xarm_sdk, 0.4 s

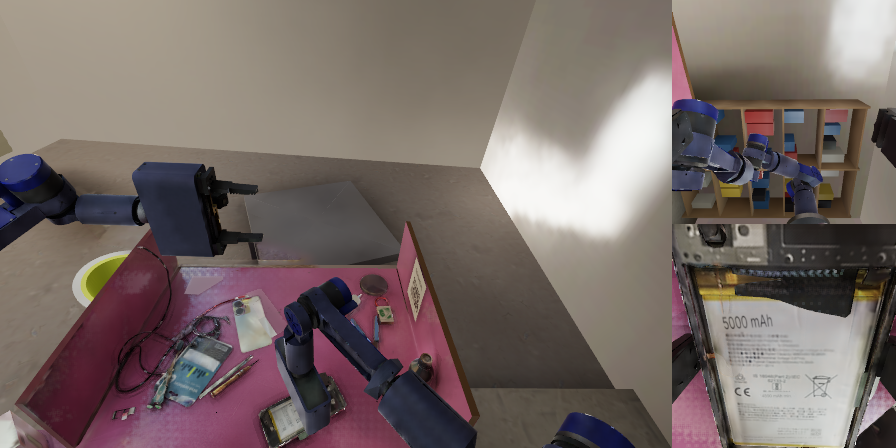R 593 42 26, -1 0 -100, -87 -49 1, 75. L 698 120 425, 0 -100 -1, 0 -1 100, 82. Base. Camera 292 -1 710, 81 -2 -59, 0 -100 3
right.set_servo_cartesian([593.1, 42.1, 25.8, 179.6, -0.1, -60.6])
right.set_gripper_position(782)
left.set_servo_cartesian([698.3, 120.3, 425.3, 90.5, -0.2, 0.2])
left.set_gripper_position(850)
base.move(0.0, 0.0, 0.0)

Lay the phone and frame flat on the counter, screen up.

right.set_servo_cartesian([595.0, 44.4, 48.2, 181.8, 1.1, -59.7])
right.set_gripper_position(667)
left.set_servo_cartesian([698.4, 120.5, 425.3, 90.5, -0.2, 0.3])
